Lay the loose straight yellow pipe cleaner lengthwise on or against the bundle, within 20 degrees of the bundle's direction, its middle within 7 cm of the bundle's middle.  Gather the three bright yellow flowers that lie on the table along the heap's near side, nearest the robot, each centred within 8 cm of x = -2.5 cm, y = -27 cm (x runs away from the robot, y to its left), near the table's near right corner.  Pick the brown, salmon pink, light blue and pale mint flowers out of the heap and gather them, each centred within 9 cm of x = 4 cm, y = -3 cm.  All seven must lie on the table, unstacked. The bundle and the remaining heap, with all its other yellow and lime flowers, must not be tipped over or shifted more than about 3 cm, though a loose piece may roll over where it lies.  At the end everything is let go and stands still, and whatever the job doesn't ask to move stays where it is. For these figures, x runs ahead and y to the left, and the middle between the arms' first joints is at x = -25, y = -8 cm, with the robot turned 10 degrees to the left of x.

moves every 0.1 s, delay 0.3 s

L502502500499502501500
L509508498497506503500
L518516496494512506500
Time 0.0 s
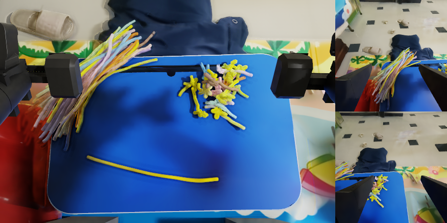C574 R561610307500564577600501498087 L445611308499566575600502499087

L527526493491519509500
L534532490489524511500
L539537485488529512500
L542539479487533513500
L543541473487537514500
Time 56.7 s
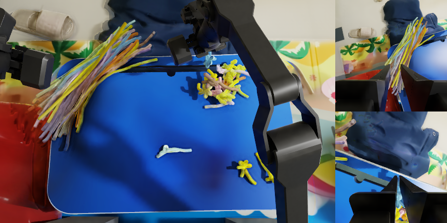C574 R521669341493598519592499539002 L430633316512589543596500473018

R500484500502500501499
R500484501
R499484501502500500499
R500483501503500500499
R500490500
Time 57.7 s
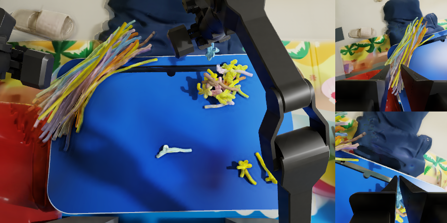C574 R521659341491597524592499539002 L430633316512589543596500473018

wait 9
R499500499500499500499
R496501494499496500499
R492504486499491499499
R488506479499486498499
R485509472498483498499
R484510466498480498499
R485513461498478498499
R487514457498477498499
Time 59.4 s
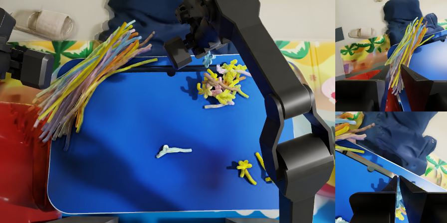C574 R517661333490597520584498554002 L430633316512589543596500473018

R488515454498476499499
R491515451498477499499
R494516451499477499499
R497515454499479499499
R499515459499482499499
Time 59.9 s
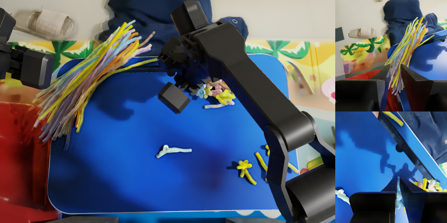C574 R511668309485598511554498584002 L430633316512589543596500473018

R500512466499485500499
R501509474499488500499
R501505483500493500499
R501502493
R500501498
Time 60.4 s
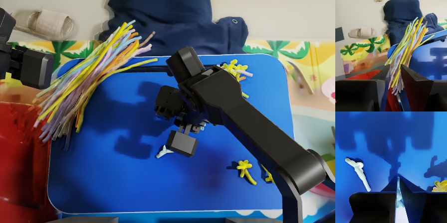C574 R510673292483598506529500596002 L430633316512589543596500473018

hold
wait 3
R500505500
R500509500
R500509500
R500507500
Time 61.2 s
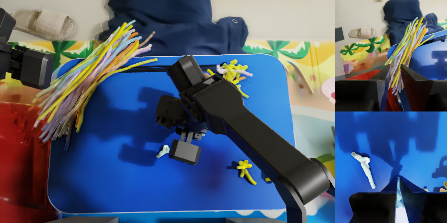C574 R510674291483598506528499596002 L430633316512589543596500473018

R500505499499500500518
R500504499499500500518
R500495500500500500515
R500488499
R500485500
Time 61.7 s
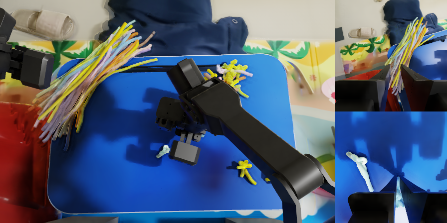C574 R511677291483598506528499596023 L430633316512589543596500473018

R500485500
R500485500
R500485500
R499485500
R499491501
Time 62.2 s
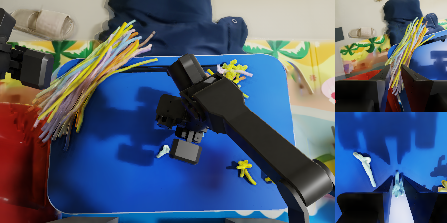C574 R511671291483598506528499596018 L430633316512589543596500473018

R500497500
hold
hold
R502499504
R509497514499500497500
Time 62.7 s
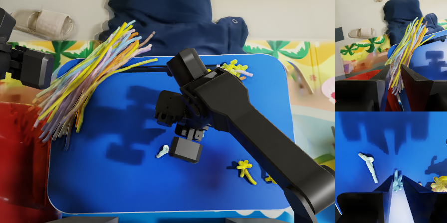C574 R510667291483598506528499596018 L430633316512589543596500473018

R518494528499500495500
R527492537499499493500
R534491541499499492500
R538492540498499492500
R538494534497500493500
R533496526498500494500
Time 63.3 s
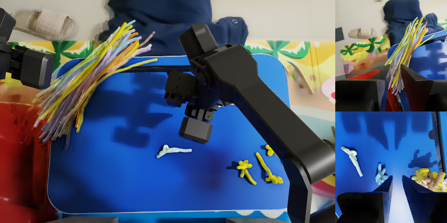C574 R520664305491600504527499596018 L430633316512589543596500473018

R522498515498500496500
R508499506
hold
hold
hold
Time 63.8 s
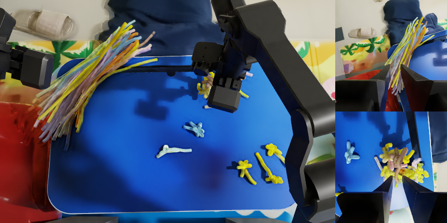C574 R534662316500600500527500596018 L430633316512589543596500473018

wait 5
R500506500
R501513500
R501516500500499500500
R501515501
R500513500
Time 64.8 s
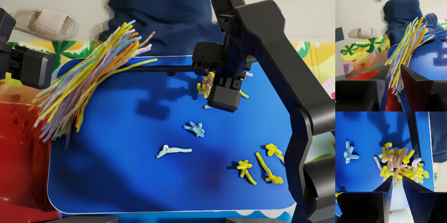C574 R534665316500600500527500596018 L430633316512589543596500473018

R500511500
R500510499
R500506500500500500483
R499502500500500500483
R500500500500500500494
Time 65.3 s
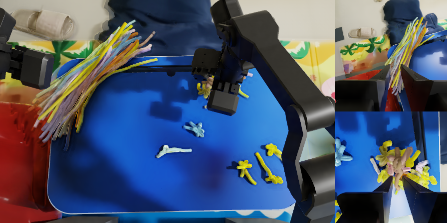C574 R534671316500600500526500597018 L430633316512589543596500473018

R500500500500500500495
R500500500500500500495
R500500500500500500495
R500496500
R500492499
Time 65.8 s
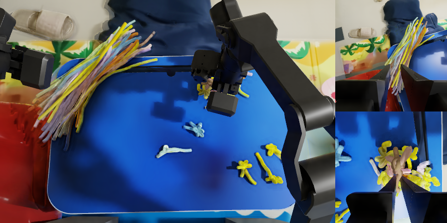C574 R534671316500600500526500597006 L430633316512589543596500473018

R500488499
R500486499
R499484500
R499484500
R500484500
R500484500
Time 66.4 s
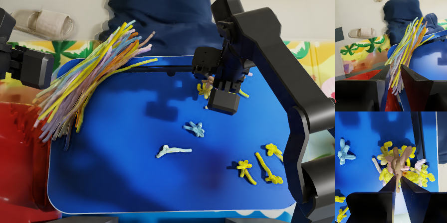C574 R534666316500600500526500597006 L430633316512589543596500473018

R500484500
R500486500
R500492501
R500497501
hold
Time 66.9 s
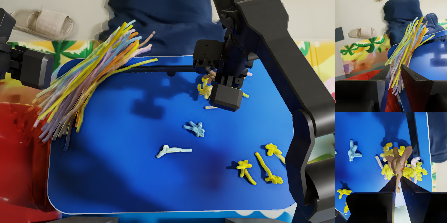C574 R534658316500600500526500597006 L430633316512589543596500473018

hold
R482505495500490500495
R445519483500470500495
R416531468500454500495
R429528467500459500495
R467513482500480500495
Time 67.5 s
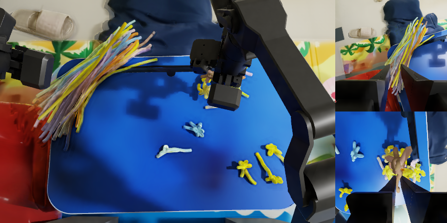C574 R520662311500600500501500600006 L430633316512589543596500473018

R494502497501496500495
R501500501
hold
hold
hold
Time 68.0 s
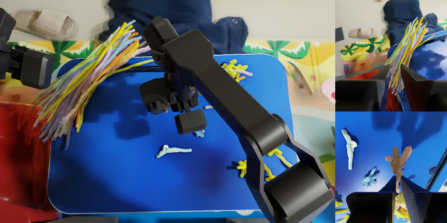C574 R507668305499600500474499596006 L430633316512589543596500473018

hold
R500505500
R500512500
R500516500
R500516500
R500514501
R500511500
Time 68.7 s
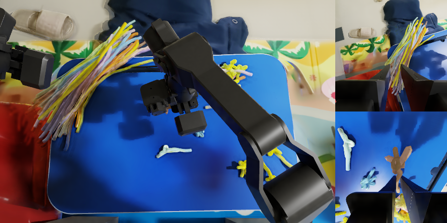C574 R507672305499600501474499596006 L430633316512589543596500473018

R500508500
R500504500500500500514
R500503500500500500513
R500495500500500500512
R501489499
